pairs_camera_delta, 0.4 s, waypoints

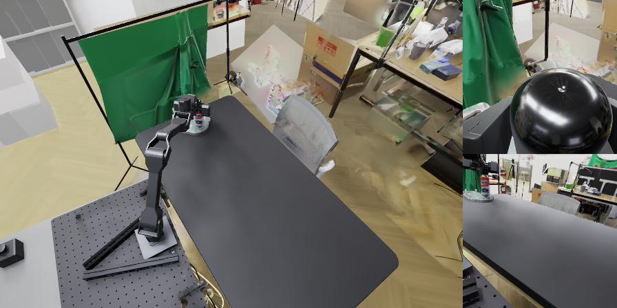R -185 -271 1361, 19 -57 80, 98 16 -12, 47. Camera 1110, 0 -62 -79

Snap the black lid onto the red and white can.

position x=+1 y=+8 z=+15 rotation rx=+0.3 ry=+0.0 rz=+0.0 grip=-43
